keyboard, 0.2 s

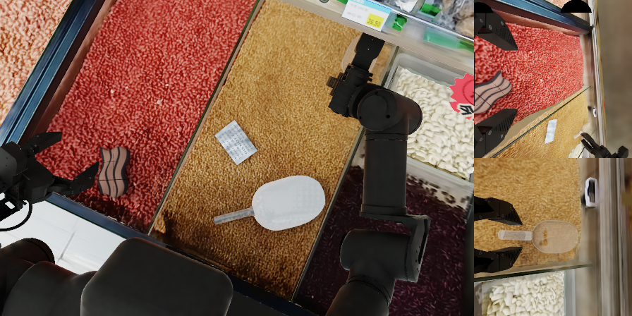R 283 1014 455, 18 88 43, 91 2 -41, 45. L -344 953 281, 49 57 66, 79 2 -61, 108. Camera 1083, 0 97 26, 100 0 0

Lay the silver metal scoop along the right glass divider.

R> a13 r12 s20 k1 e3 j1
